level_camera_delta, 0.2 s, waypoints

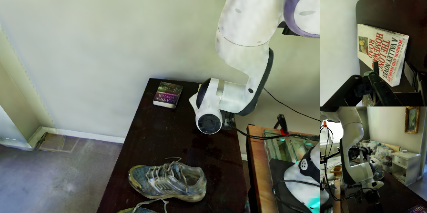R 224 595 670, 21 50 84, -12 87 -48, 45. Camera 642, 0 67 74, 100 0 0

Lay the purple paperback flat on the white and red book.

R496472490490501503501
